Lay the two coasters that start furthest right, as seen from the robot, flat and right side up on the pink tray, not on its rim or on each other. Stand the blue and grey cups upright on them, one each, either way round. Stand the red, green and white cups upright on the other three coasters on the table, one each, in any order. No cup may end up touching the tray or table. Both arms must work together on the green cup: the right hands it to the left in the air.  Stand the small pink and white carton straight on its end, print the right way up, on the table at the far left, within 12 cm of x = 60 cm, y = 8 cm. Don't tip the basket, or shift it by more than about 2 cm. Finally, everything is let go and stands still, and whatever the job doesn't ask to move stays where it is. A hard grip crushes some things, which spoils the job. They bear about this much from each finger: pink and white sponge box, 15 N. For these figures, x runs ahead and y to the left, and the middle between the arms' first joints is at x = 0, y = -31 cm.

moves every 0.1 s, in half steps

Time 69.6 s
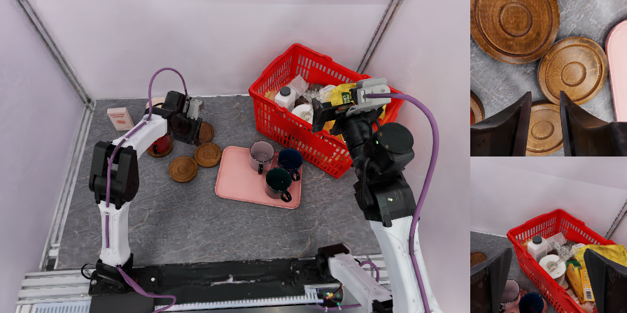C559 R557619366482488598598488517085 L466725403536585539588483455030

hold
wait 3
L500506502
L500514504
L500530506
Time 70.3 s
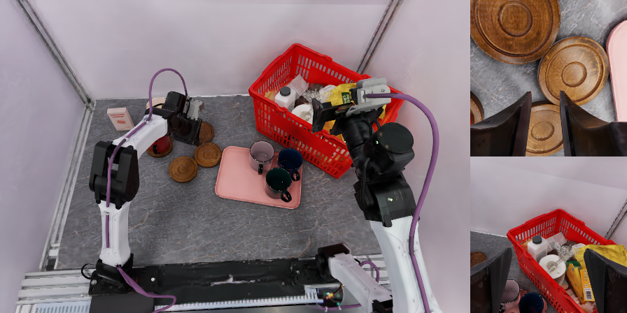C559 R557619366482488598598488517085 L466726403536585539588483455030

L502546506
L500552504
L500546504
L502532508
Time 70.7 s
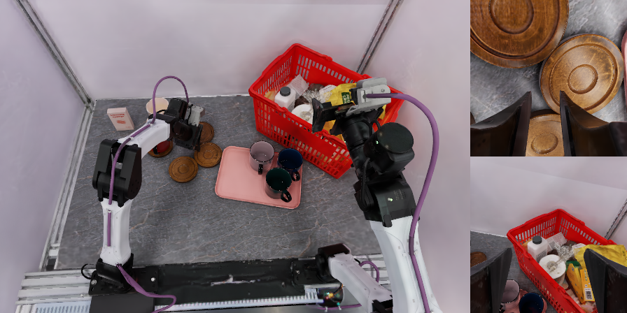C559 R557619366482488598598488517085 L466734402535586537588483456030

L501520510
L503512512506500498500
L502512508
L502508508
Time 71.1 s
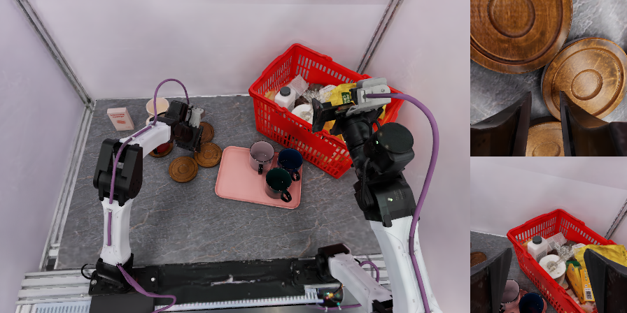C559 R557619366482488598598488517085 L466737403536585538588483456030

L500504506
L500502504
hold
hold
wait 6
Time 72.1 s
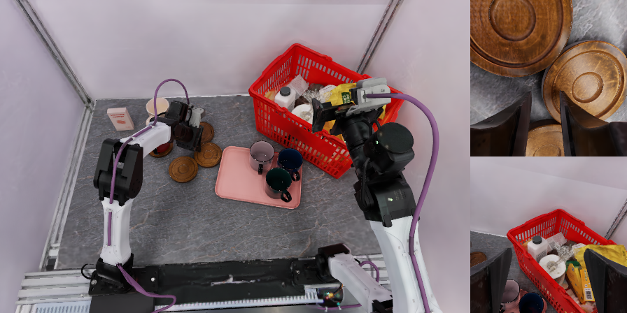C559 R557619366482488598598488517085 L466737404536585539588483455030

hold
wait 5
R498508498498498500460 L498502500500500500470
R496516496496498498460 L500502500500500500470
R491542489492494498460 L496504500500500502482
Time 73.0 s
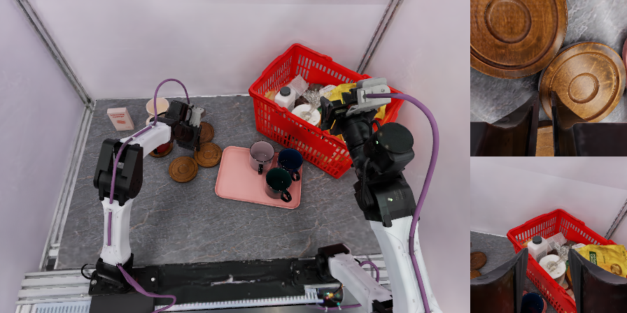C559 R557619366482488598598488517047 L467736404538584539587481455012

R485568487484490495483 L492506498500498504489
R479606477476482491488 L494498500500498504489
R470622468471476488500 L496492500502498504489
R464644462465470486500 L500472504506500500490
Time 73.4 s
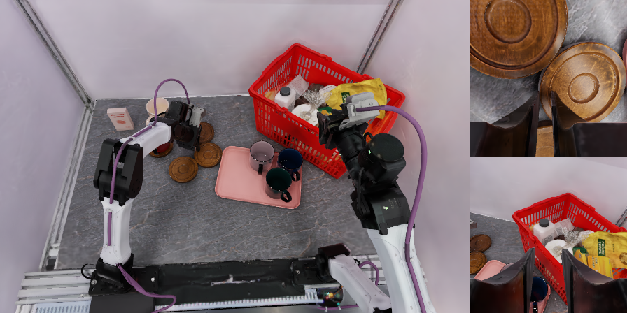C559 R555633362475498597596487524031 L467736404538584539587481455012

R460654462461468484500 L502452506510498501490
R458662462457466484500 L508420504510500501490
R456664462457464484500 L512386505510500501490
R456666464455462484500 L522358499508508500490
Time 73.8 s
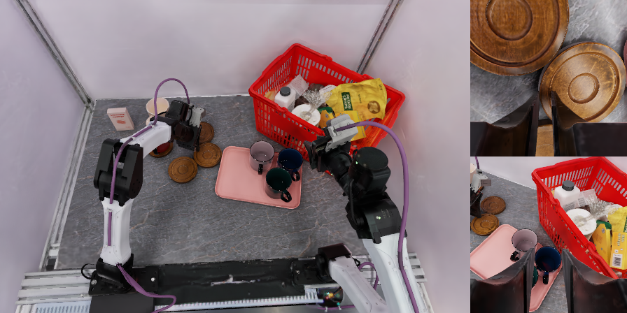C559 R551651357464515592592487538031 L467736403536585538588482456012

R454668461455462484500 L534334498510516499490
R454662463457462484500 L543338484512530495490
R454656463457462484500 L546356460510540495490
R450654467459462484500 L550388421504552494490
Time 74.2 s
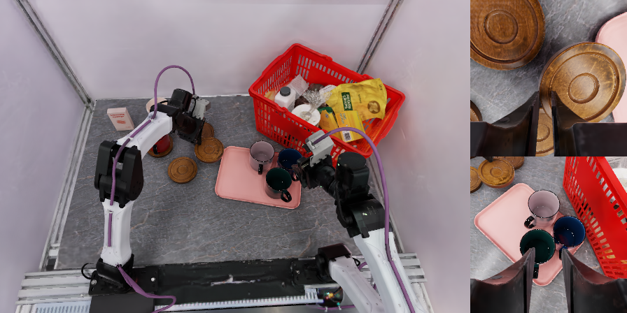C559 R546678353453539579583491555031 L470724402537586534583485447012

R447656473457460484500 L554408399502562494490
R449650479461464486500 L568426392504566492490
R453632487467468488500 L578446386505568490490
R456600498478474493500 L591466407505564488490
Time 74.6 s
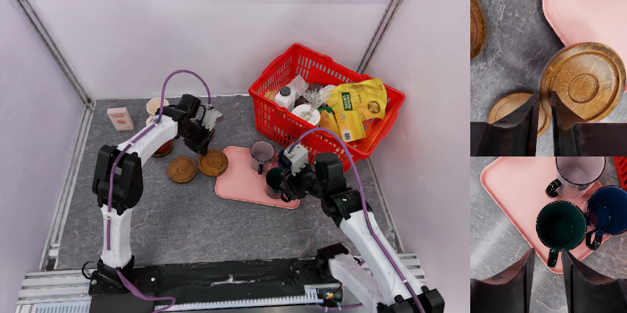C559 R540702350447561559574499567031 L478721387543588520566484426012

R458576506488478497500 L600478427505558488490
R465546510498484500500 L600484459505548486490
R470530508502486502500 L599496479503538486490
R478512505504490504500 L588506501501530488490
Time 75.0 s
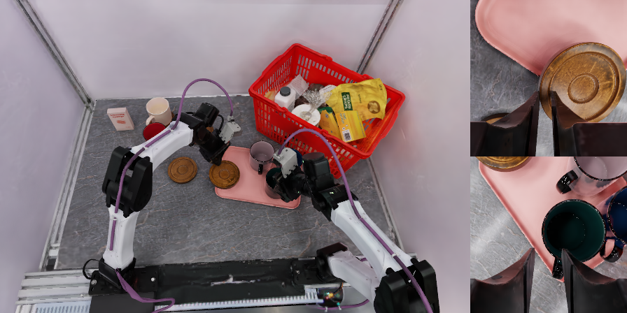C559 R536710352445565553570501571031 L491725381548587510548484414012

R484506501504492504500 L578504510501522488490
R488506495502492502500 L560490509503516488490
R488508493500492502500 L546476504503512486490
R488510491498492502500 L536462502503510486490
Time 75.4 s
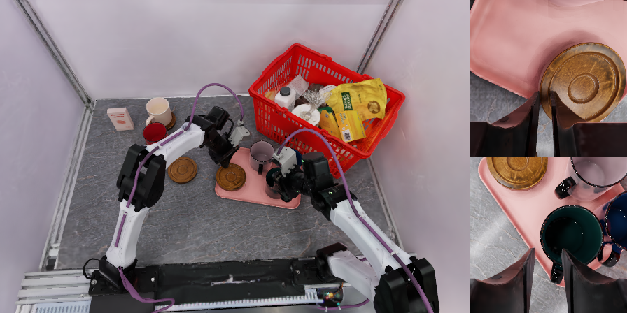C559 R536709353445563554570500571031 L496731382547588506543483411012

R489510489498492502500 L532456502503508486490
R491508489498494502500 L530456502503508486490
R494506492 L526458497503506488490
R496500498 L526460495501506488490
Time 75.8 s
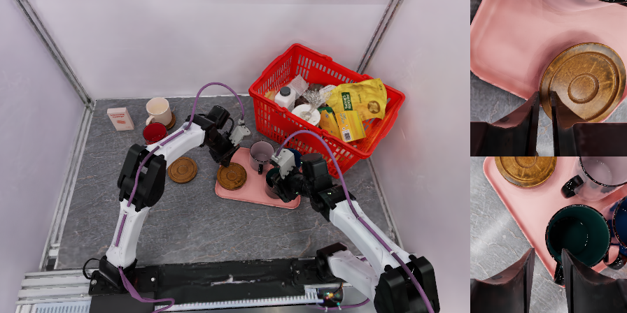C559 R535711352443563552568501573031 L497731383548587507542484411012

L526460495501506488490
L522462495501506488490
L516472495500504492490
L506484496
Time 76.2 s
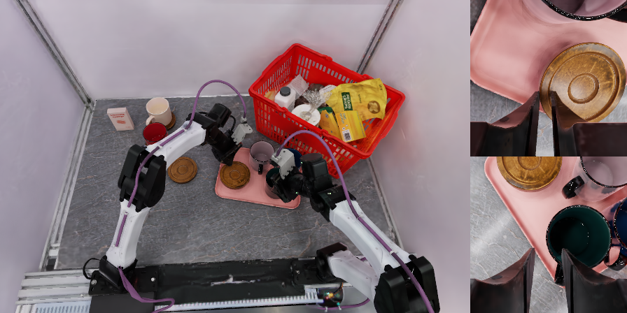C559 R534711352442563552568501574031 L500728382552585505539481410012

L502486500
L500486502
L500488504
L500490502
L500490504
L498490504
L500490504
L500490502
L500490504
L498492504
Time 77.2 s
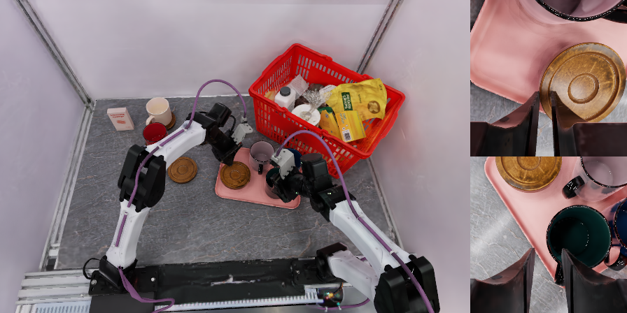C559 R534711352442563552568501574031 L500727382553585505539481410012

L498492502
L498496502
hold
L498504502
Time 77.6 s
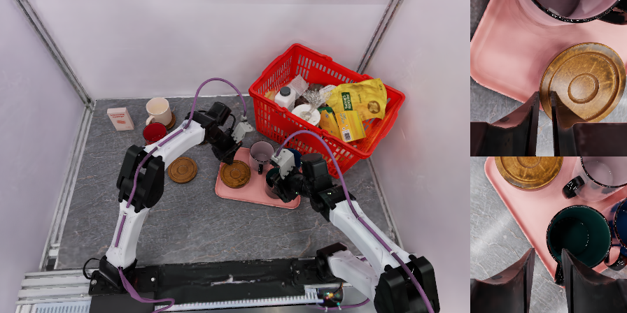C559 R534711352442563552568501574031 L501725382553584506539482410012

L498506500
L498506500
R496506506 L498514500
R489512509 L498522502
R479532519 L498536500
R472552529 L498552500
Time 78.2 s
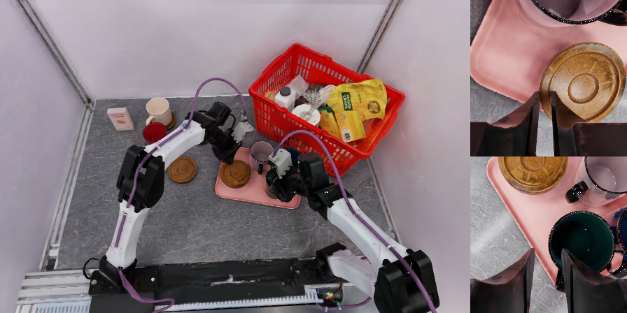C559 R532712353441563551566501575031 L501726382554584506539482410012

R476560531 L496562498
R483564527500506500500 L496564498
R489544521502508500500 L498558502
R493528520504506502500 L498556502
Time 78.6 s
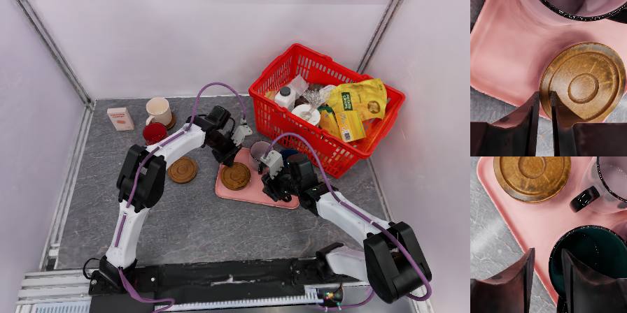C559 R528721356441564550565501576031 L501729382554584507539482409012

R497516512504506502500 L496556500
R504512506502506500500 L494556498
R506514500498506500500 L494554496496500504490
R508516496496506498500 L492552494494500504490
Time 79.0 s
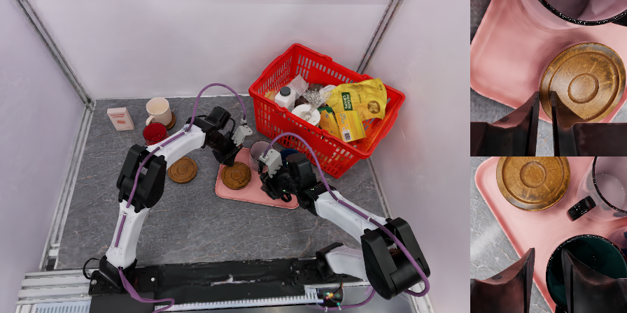C559 R527720358441562551566500575031 L501730383555583508538484409012

R508518494496506498500 L492552492494500506518
R508518494496506498500 L492550492494500506518
R508516494496504498500 L492548494494500506516
R506512496 L492546492494500506500
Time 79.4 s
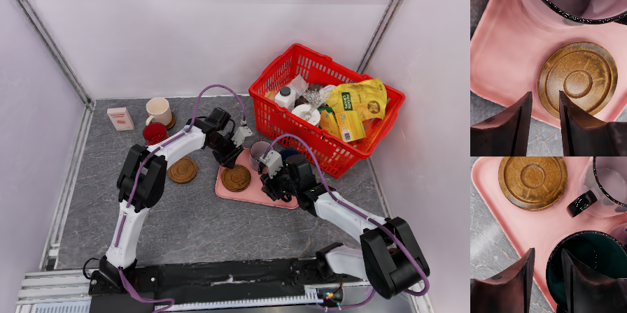C559 R528722358442563552567500574031 L501732383555583508538484409029

R504506498 L492540494494500506500
L494530494494500504500
L496514498
R500500500500500500470 L498492500
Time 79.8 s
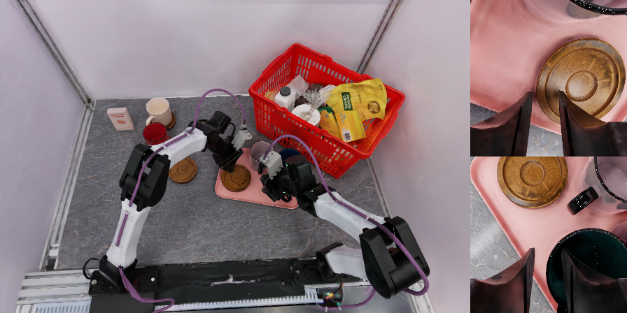C559 R528723357443564552567501574025 L501736382554584506538482410029

R500498502500500500470 L498482500
R500498500500500500481 L498448500
R500500498500500500492 L498416500
R498490498500500500492 L492380492502504494500
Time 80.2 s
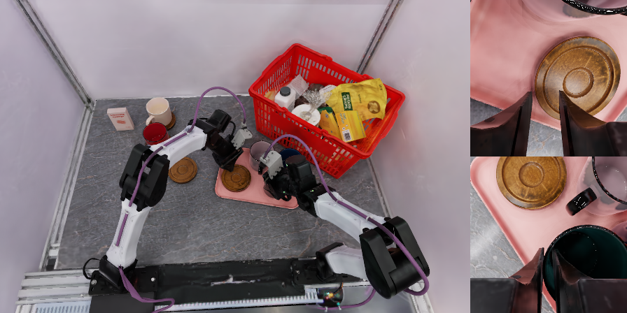C559 R528722358443563552568501574009 L501733382553585505538481410029

R498480498500500500492 L487356485509510486500
R494454498 L470342454511518479500
R492428498 L461320436516524469500
R488414501 L446316417516526463500
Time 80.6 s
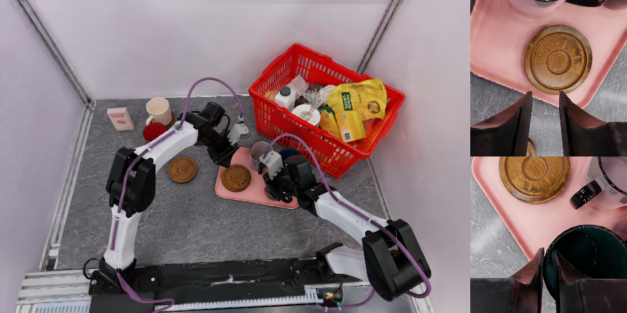C559 R529722356444566550568502573009 L498720378557582504532482407029

R485402511508500504492 L441322411516528461500
R483406513512498505492 L441344413514528465500
R486418505512498505492 L441366415510528468500
R479418481512494505493 L444390423508524472500
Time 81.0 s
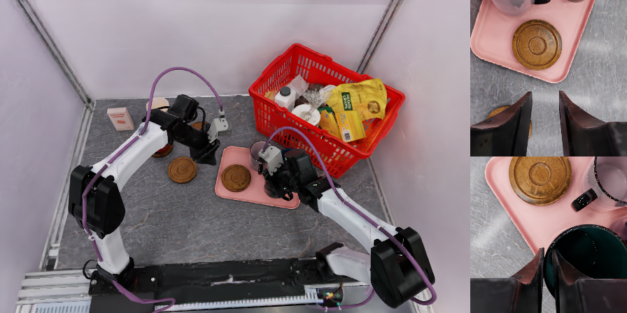C559 R528715354444568547567504574008 L487696368570571505519488403029

R474412463514490505493 L446408429503522476500
R463400444514482507493 L457426442501520480500
R455394435516476509493 L469438450501518482500
R443400435514466509493 L486454461499514484500
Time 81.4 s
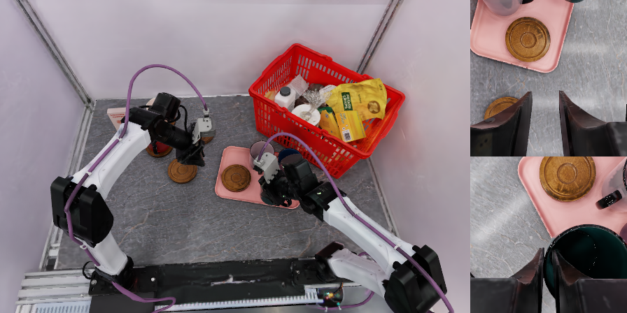C559 R523707343439567542559503581008 L480690363574567501511488401029

R433410434512456507493 L500462468501510486500
R417420451510446507493 L504462472501508488500
R400428465510436509493 L503464474501504490500
R382440490509428511493 L503464476501504490500
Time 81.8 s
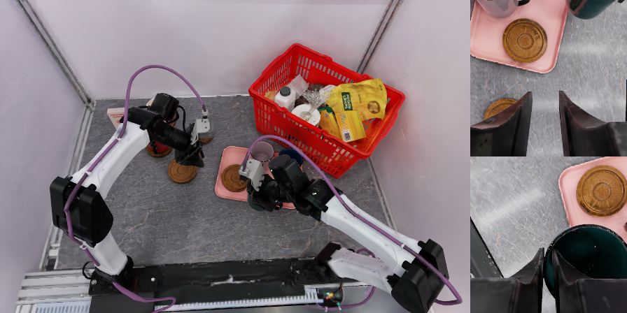C559 R514701335433568528542504591008 L480690362575566499509488401029

R372448505509422513493 L501464476501504490500
R373448517511424515493 L501464476501504490500
R377446521513428519493 L501464476501502490500
R393444516513438521493 L501468478498502492500
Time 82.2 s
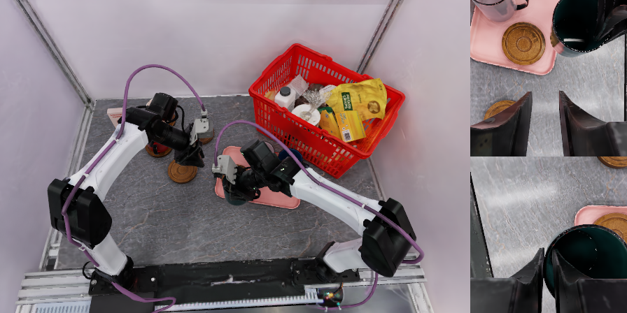C559 R496702339428570502510507599008 L480687361577564499507489401029

R407446511513446521493 L501478484
R432450502511458519493 L500492492
R446450497509468519493
R464452492507476516493 L500504504
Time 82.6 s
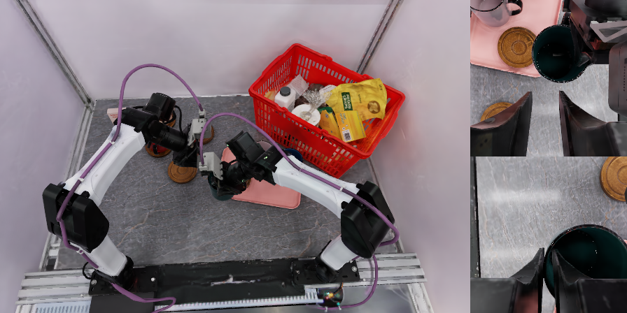C559 R488701341427568493495506600008 L480685358578562497506488401029

R472450492507482516493 L500504508
R474450495507484516493 L500504508
R476452495507486516493 L500502508
R476452495507486516493 L500502508
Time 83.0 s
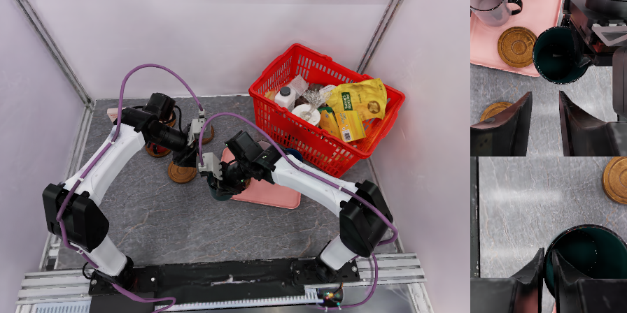C559 R488701341427568491493505600008 L480685358578562497506488401029

R476452497507488516493 L502502508
R476456497505488514493 L502502506
R484468497503492510493 L500502504
R492482496502496506493 L500502502
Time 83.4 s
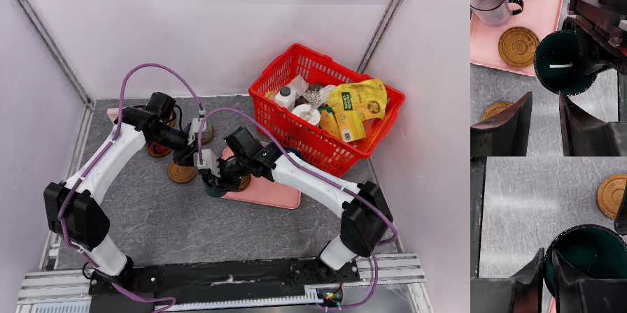C559 R484695341424564489487502599008 L480685359578562497506488401029

R500498496
R502502498
R504502498
R504502500
R504504500
R504502500
R504502500
R504502500
R504502500
R504502500
R504502498
R504502500
hold
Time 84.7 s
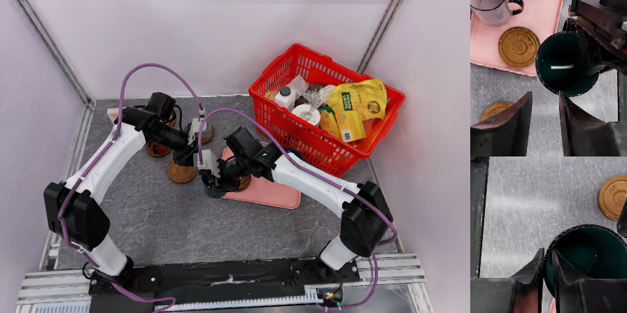C559 R484696340424563488487503599008 L480685359578562497506487401029

hold
hold
hold
hold
hold
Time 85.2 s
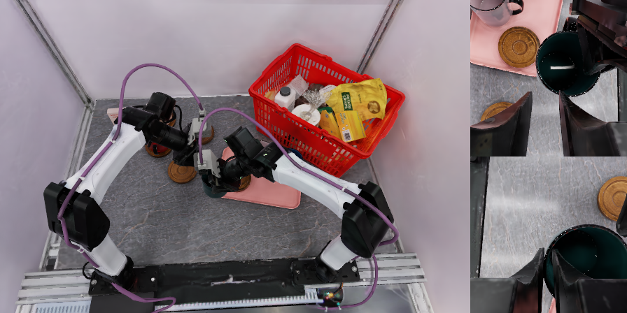C559 R484695340423563488487502599008 L480685359578562497507487401029

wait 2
L506504502
L512508501
L528522504
L542534504
L556548503
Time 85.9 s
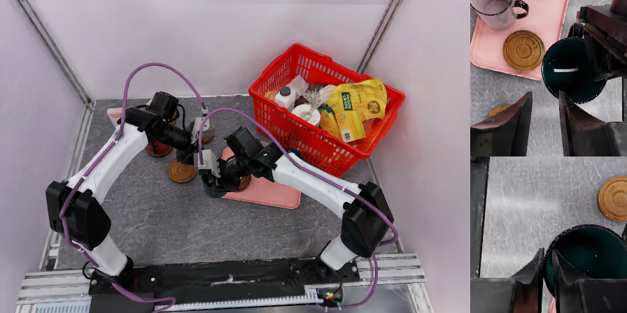C559 R484695340423563488487502599008 L484686361579562499507489401029

L560562503
L552558505
L544550506
L532536504
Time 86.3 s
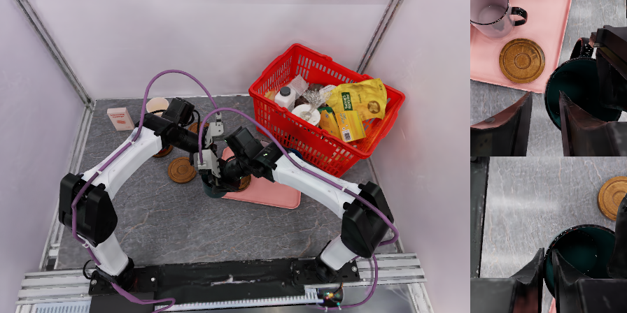C559 R484695340423563488487502599008 L491693362578562498507488401029

L524528501
L514522497
L506522492
L503520490
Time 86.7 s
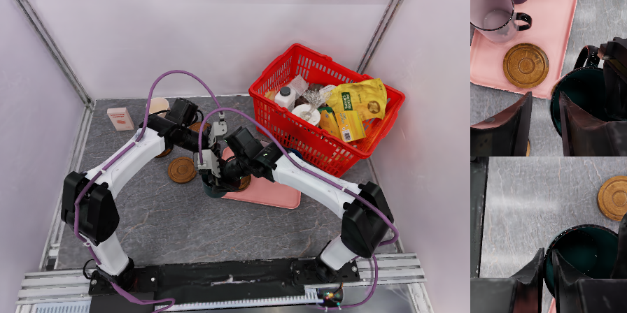C559 R485695340423563489487502599008 L493693363579562500508489401029

L503520488
L503520488
L503520488
L503518488498502502472
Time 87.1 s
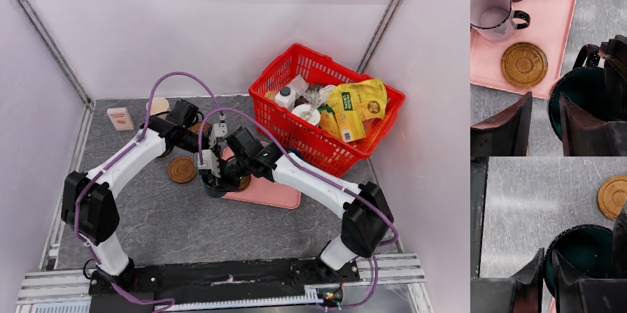C559 R485695340424563489487502599008 L493695362578562498507488401024

L502510492500502502472
L498504500502500502482
R496498496 L494500502502500500491
R496498496 L494500502500500500491
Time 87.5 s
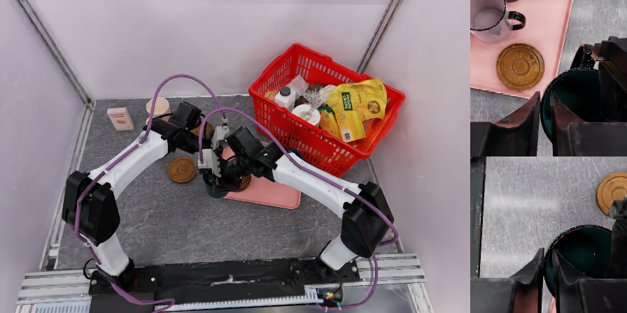C559 R485695341424564490489503599009 L494696361578562497506488401010

R496498496 L494500502500500500491
R496498496 L494500502
R496498496 L494500500
R496498496 L494500502
R496498496 L494500500
R496498496 L496500500
R496498496 L496500500
R496498496 L496500502
R496498498 L496500502
L496500502
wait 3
R500500498500498502522
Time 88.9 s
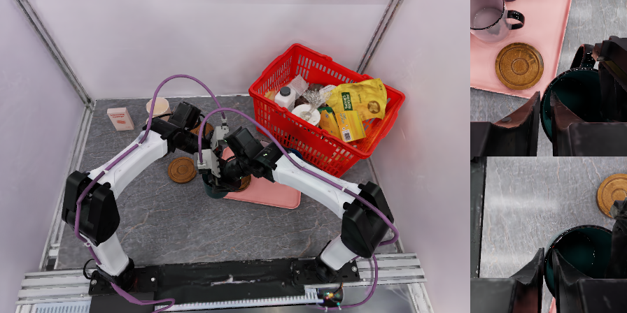C559 R485695340424564490488502599009 L494696361578562497506487401010

R500500498500498502523
R500500498500498500520
R508508500498504494500 L514488495
R510512503496506492500 L521484491
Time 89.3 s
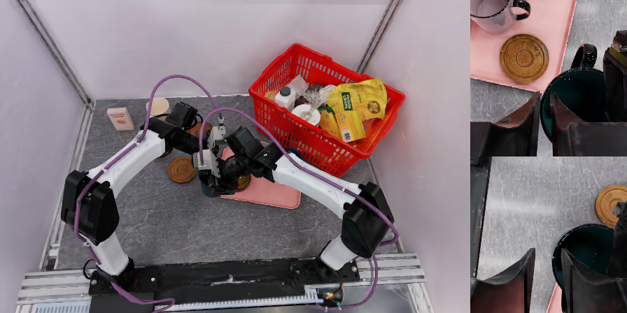C559 R483694340421561488484500599030 L491698363577564499508489401010

R512512503496506492500 L519484491
R512512503496506492500 L518484493
R510512503496506492500 L516484495
R510510505498506494500 L512486499
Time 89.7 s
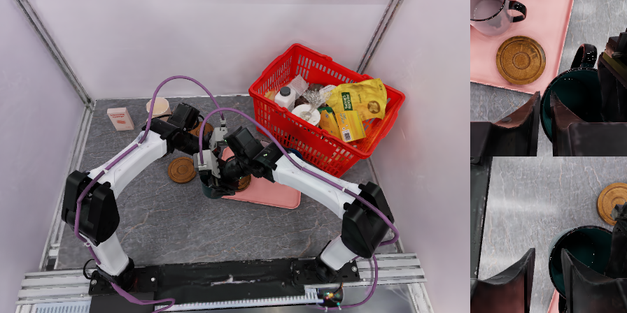C559 R484694340422562487485501599030 L492698361577564498507488401010

R514502507498506496500 L508486502
R520494507498504496500 L506486504
R534480508 L506486504
R544466508 L506488504
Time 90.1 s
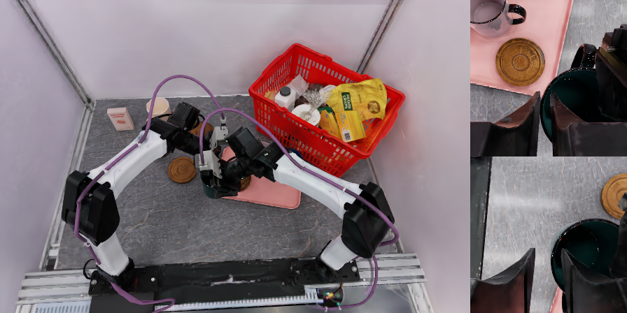C559 R487695340424564487486503599030 L493697361577563498507487401010

R549452513 L496496508502498498491
R552448507 L483502513
R534448498502496504500 L457512526502492500491
R517446489500494506500 L434522538502488500491
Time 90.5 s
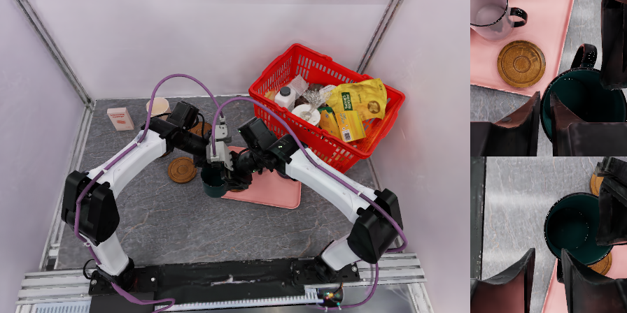C559 R494688343424565492490501600030 L492696363578562499508487401010

R501426480498498508500 L397538559502480500491
R497410476493502510500 L370554571502476502491
R505400478493512512500 L358566568500474504491
R519402479491518512500 L358570566498474504491
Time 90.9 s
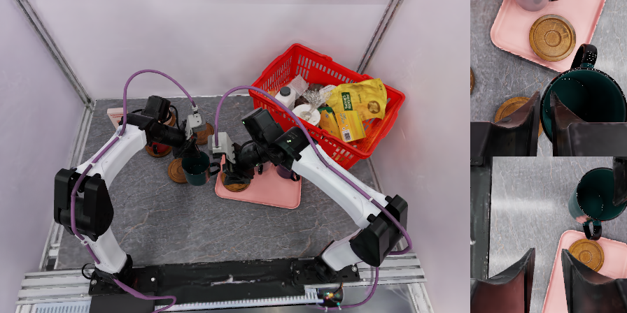C559 R494676342421562495493500600030 L473699376578561513524489404010

R549430489488530505500 L375568555498476504491
R574452506486538501500 L391564544496476502491
R598486531486548493500 L420552526496478502491
R614512548487556489500 L445542515496478502491
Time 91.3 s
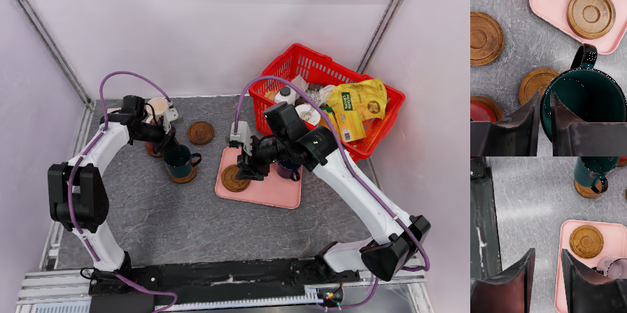C559 R503667342420559504508503600030 L457704384575562523537490408010

R615546558485558481500 L470542502496484502491
R613576564481560475500 L482544495494488502491
R596594573480558471500 L486536491494492502491
R584602581480558469500 L486528491496494504491
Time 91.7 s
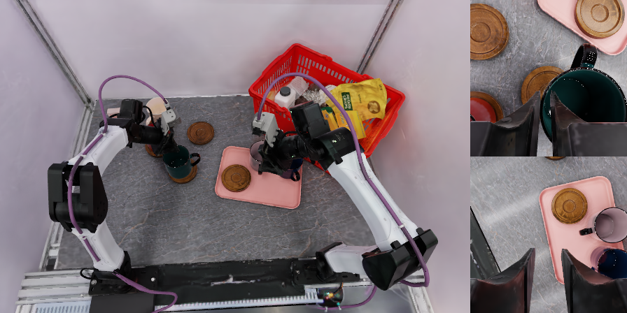C559 R522674352431568526540506591030 L456707386575561527541490410010

R561608589480558469500 L486522491496494504491
R547614601482558467500 L487524487494496504491
R520618609482558467500 L487524485494496506491
R504618614484560467500 L487524485494496506491
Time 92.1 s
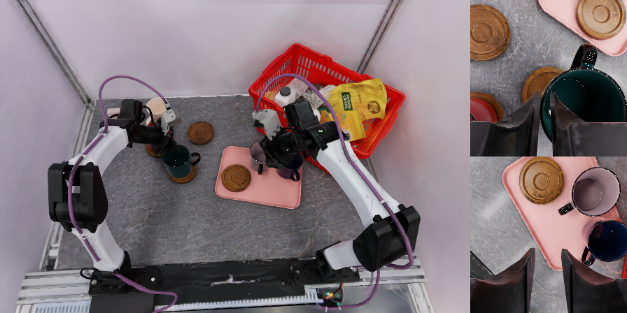C559 R528687362449580532561508579030 L456708386575560528542490410010

R482606607488556471500 L487522487494496506491
R464586602493550476500 L486512493496496504491
R457556592501542482500 L488504499
R456542582505536488500 L492500500
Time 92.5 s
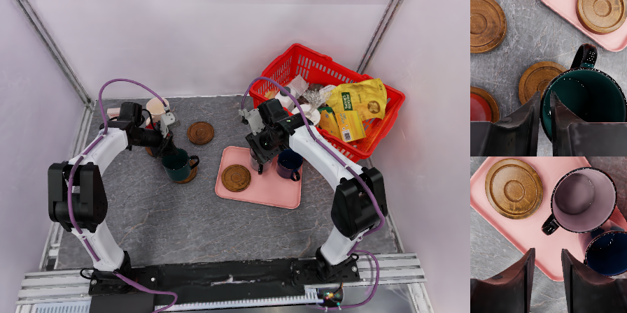C559 R523705375471590532578504562030 L454710385574562527543488411010

R467532560506526492500
R478528545504520494500
R488518531506514498500
R490508528506508500500 L502496498
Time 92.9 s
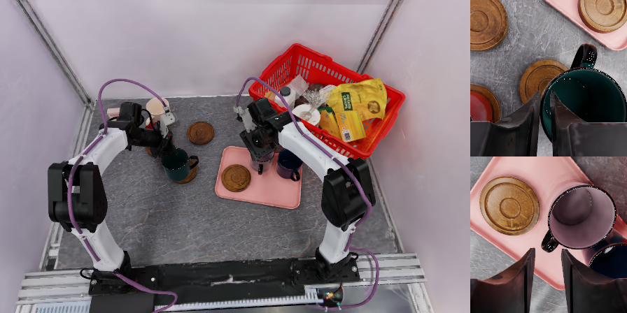C559 R520708379476591533583502556030 L454711385573562527544488411010

R493504524506506500500 L502496498
R493504520504504500500 L502496498
R493504520504504500500 L502496498
R493504520 L502498498
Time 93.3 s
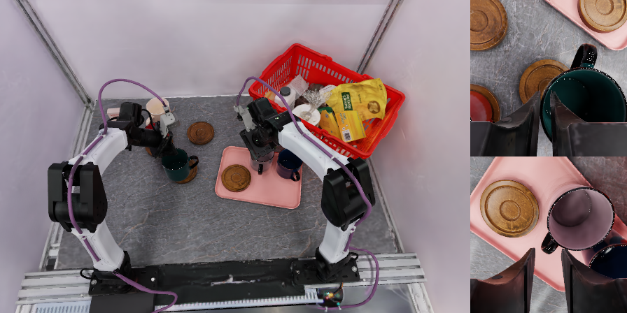C559 R520708380476591535584501555030 L454711385573563527544488411010

R493506518 L502498498
R495506512 L502496498
R498502506
hold
